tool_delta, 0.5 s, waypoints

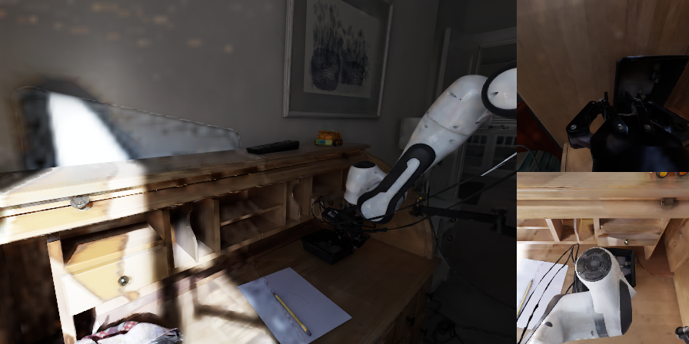R 336 475 869, 2 97 25, -59 -19 78, 39. Camera 539, 0 21 98, 100 0 0

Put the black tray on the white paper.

R501502535500500500501
